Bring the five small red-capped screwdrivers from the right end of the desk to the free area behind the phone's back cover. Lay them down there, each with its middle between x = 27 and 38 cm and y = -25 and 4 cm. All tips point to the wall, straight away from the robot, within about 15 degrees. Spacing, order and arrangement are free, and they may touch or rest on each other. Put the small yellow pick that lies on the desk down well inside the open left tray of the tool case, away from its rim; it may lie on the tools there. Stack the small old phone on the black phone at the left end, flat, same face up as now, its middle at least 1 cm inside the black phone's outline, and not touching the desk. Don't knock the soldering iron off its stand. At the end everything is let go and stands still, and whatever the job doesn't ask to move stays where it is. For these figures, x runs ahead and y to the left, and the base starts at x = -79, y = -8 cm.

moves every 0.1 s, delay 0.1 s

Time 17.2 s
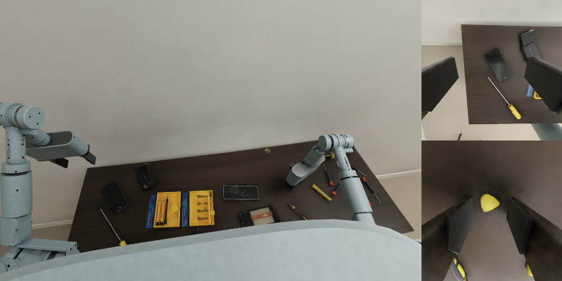C553 R588713349499600501583500556041e606649264 L376655342498598521599499515088e382640264 E491552

R500502501
R500504500
R500504500
R500504500
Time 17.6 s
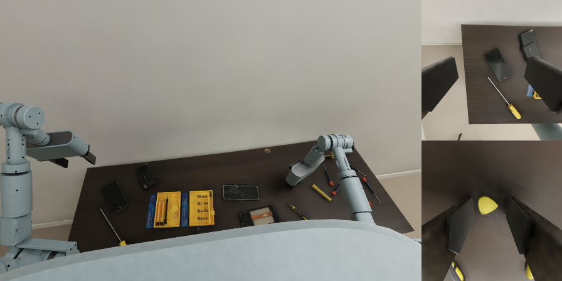C553 R588714350499600501583500556041e606649265 L376655342498598521599499515088e382640264 E491552

R500504500
R500504500
R500504500
R500504500
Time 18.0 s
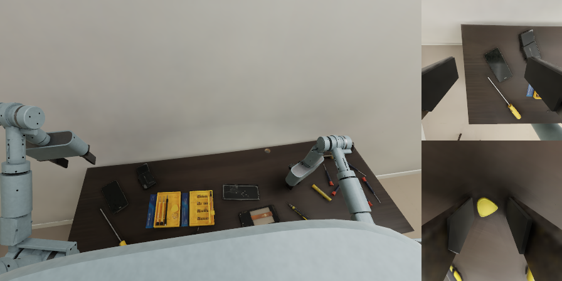C553 R588716350499600501583500556041e606649264 L376655342498598521599499515088e382640264 E491552

R500504500
R500500500
R500500500
R500501500
R500499500
R500498499
hold
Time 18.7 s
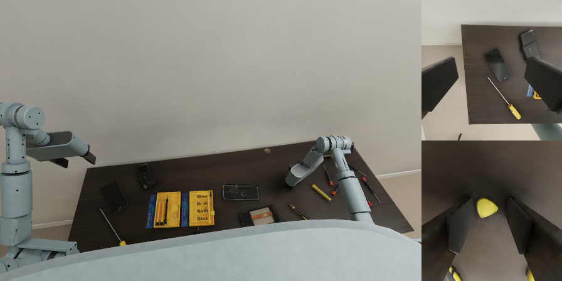C553 R588716350499600501583500556041e606649264 L376655342498598521599499515088e382640264 E491552

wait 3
R500501500
R500502500
R500501500500500500495
R500500500500500500495
R500501500500500499495
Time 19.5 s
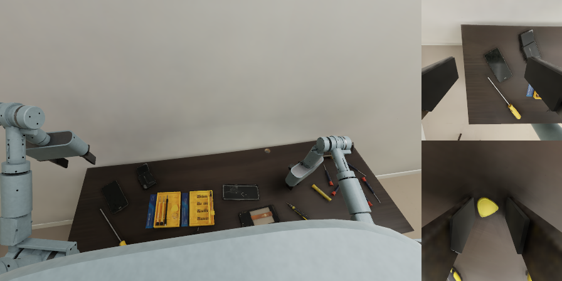C553 R588716350499600501583500556038e606649264 L376655342498598521599499515088e382640264 E491552

R500501500500500500495
R499500500500499500495
R500500500500500499495
R500500500500500500495
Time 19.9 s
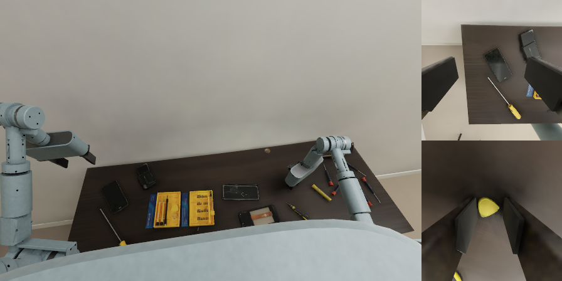C553 R587716350500600501583500556031e606649264 L376655342498598521599499515088e382640264 E491552

R500501500500500500495
R500501500500500500495
R500500500500500500495
R500500500500500500495
